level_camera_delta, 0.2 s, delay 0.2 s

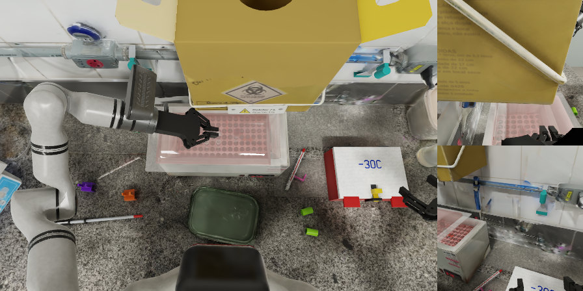R 428 581 82, -29 59 76, 93 -2 37, 62. L -11 589 209, 88 48 -1, -2 1 -100, 6. Camera 845, 0 96 29, 100 0 0

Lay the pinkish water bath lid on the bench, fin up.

L460501466501499500494
